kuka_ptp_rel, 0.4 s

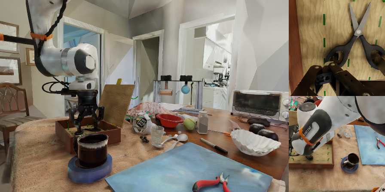R joints 6 15 18 -144 -18 157 131, 408 204 28, -1 -1 -100, 100 -1 -1, 61. Camera 166 -401 233, 68 73 -9, 74 -68 3

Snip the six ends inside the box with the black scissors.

PTP_REL {A1 -1.33, A2 -0.24, A3 0.19, A4 -0.58, A5 -0.68, A6 0.40, A7 -6.33}
GRIP(60.6)
